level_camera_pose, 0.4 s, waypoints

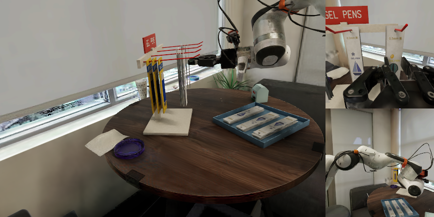R 100 180 872, -98 2 21, 21 3 98, 32. Camera 386, -4 39 92, 100 9 0
R525545468402502521521503598032

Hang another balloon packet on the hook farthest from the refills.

R524545468402500519519501598000
